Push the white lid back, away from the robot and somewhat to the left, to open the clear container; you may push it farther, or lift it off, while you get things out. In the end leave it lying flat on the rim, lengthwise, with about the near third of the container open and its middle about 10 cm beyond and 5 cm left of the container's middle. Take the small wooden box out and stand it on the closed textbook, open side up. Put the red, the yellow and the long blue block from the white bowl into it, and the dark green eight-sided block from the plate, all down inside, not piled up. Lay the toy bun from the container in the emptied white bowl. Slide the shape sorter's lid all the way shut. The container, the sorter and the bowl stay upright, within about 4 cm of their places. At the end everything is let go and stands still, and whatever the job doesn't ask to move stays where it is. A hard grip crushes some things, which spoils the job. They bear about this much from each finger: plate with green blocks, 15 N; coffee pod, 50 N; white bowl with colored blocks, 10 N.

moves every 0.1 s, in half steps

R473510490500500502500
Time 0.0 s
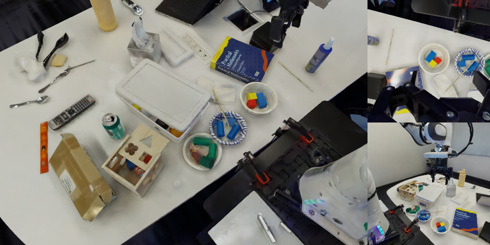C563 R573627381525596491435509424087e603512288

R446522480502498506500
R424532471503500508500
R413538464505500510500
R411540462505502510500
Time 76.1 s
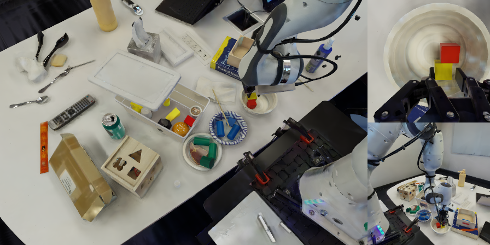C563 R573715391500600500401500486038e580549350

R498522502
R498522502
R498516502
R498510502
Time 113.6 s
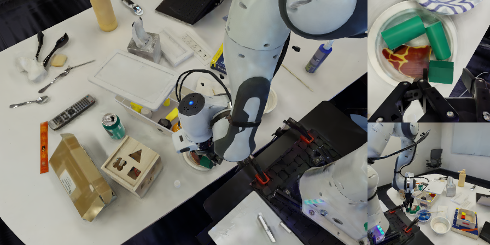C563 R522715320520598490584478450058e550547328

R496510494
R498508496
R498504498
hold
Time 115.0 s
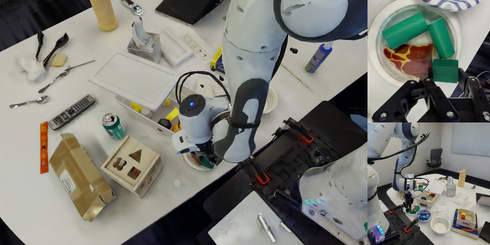C563 R521717319518598489584479450042e549548329

R502498500500500500460
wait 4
R498452502
R496406504
R497362510
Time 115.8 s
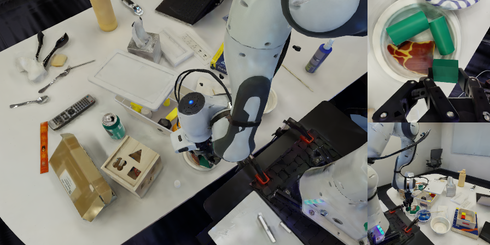C563 R519712319517598489584480450042e552544328

R505334520
R528340552502496500490
R548356579
R562402590502496500490
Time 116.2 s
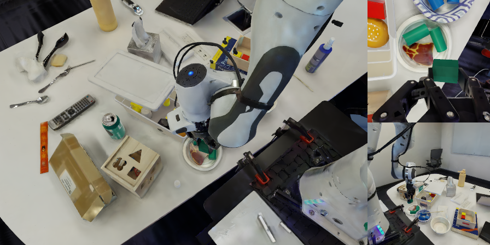C563 R519691327516598491584482449042e567530323

R565440592
R558470584498496502490
R540486553
R536494554
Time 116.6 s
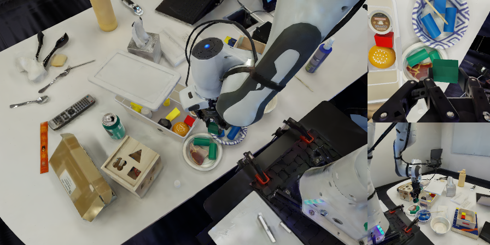C563 R526686340515599492584483449042e575525322

R534496562498496502490
R535496578
R525494566
R523496575500494504490
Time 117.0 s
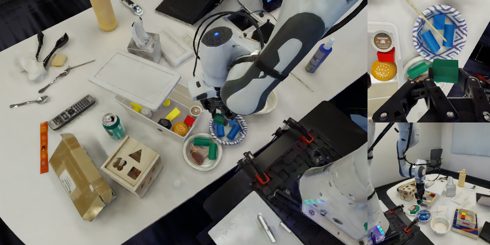C563 R532686349515599492584484448042e578525324

R524498579500494504490
R528500590500494506490
R521502573498494504490
R523504575498494504490
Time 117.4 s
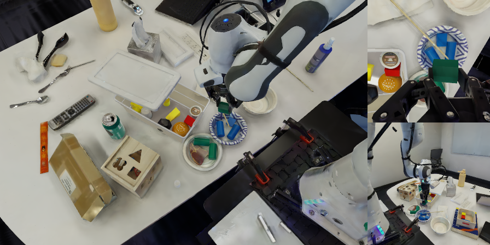C563 R536685360513599494585486449042e581526326

R521508577498494504490
R526510588498494506490
R521510571496494504490
R523512575496494504490
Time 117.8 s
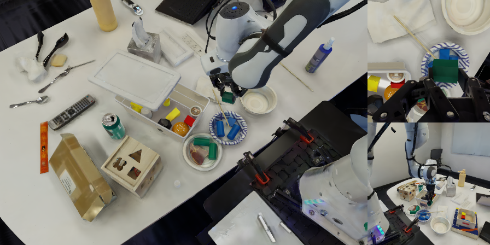C563 R540685371511599495585488449042e584527329

R524514579496494504490
R526512588498494504490
R521512571498496504490
R523512573496496504490
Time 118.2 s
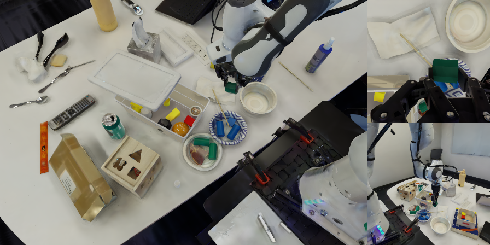C563 R544685381510599496585490449042e586529332

R525514576496494504490
R530512588496494504490
R523512571496496502490
R525514572496496502490
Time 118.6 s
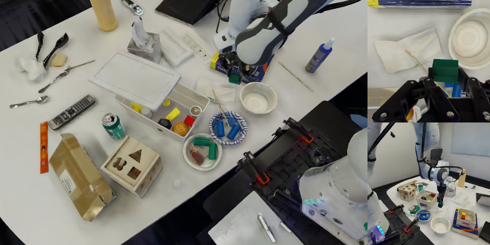C563 R549685393508600498586492449042e589531336

R525514576496496502490
R528514586496494504490
R523514569494496502490
R525514572494496504490
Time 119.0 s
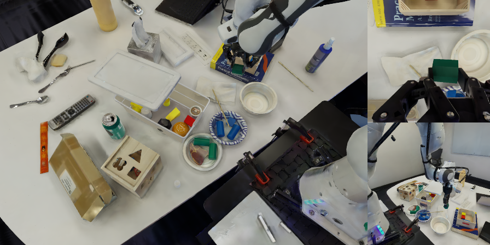C563 R553686403507600499586494450042e591534340

R525514574494496504490
R528514586494496504490
R521514567494496504490
R521516571494496506490
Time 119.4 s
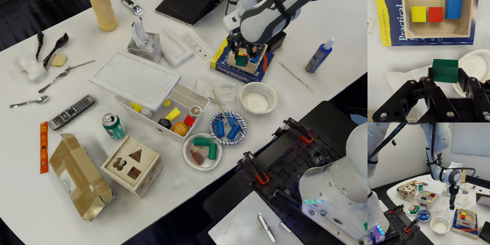C563 R558686414506600501587495450042e594537343

R523516575494496506490
R528516584494498506490
R521516567492498507490
R521518571492498507490
